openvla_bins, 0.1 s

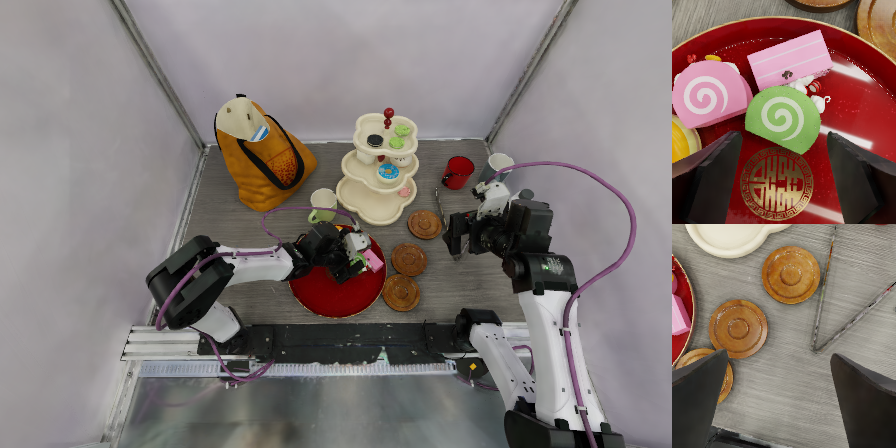R 312 20 709, -19 -36 91, 97 -24 11, 82. L 48 113 859, 75 8 65, 33 81 -48, 70. Camera 854, -2 -50 -87

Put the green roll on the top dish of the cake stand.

128 128 128 128 128 128 245 128 129 130 128 128 128 210
